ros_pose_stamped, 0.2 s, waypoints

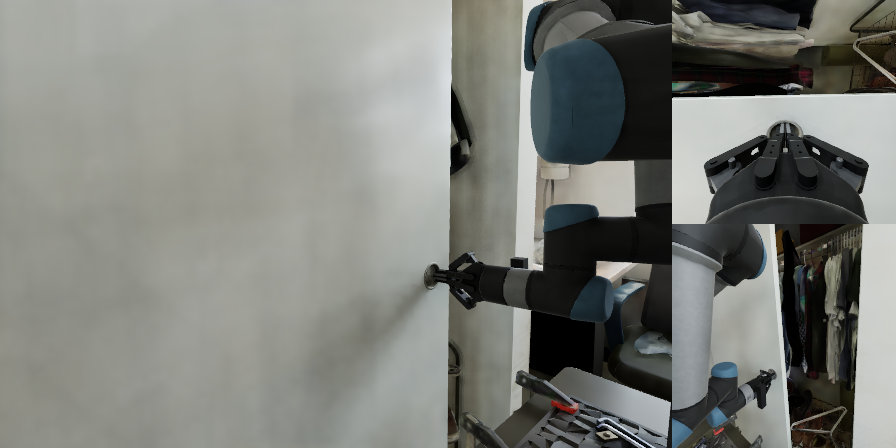R 474 -161 190, 100 3 -6, -6 0 -100, 1. Camera 30 474 405, 80 -59 -12, -60 -80 -3
pose: {position: {x: 0.4742, y: -0.1605, z: 0.1897}, orientation: {x: -0.521, y: 0.509, z: -0.476, w: 0.493}}
gripper: {position: 0.0015}

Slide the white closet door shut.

pose: {position: {x: 0.4760, y: -0.2369, z: 0.1900}, orientation: {x: -0.514, y: 0.502, z: -0.484, w: 0.500}}
gripper: {position: 0.0000}
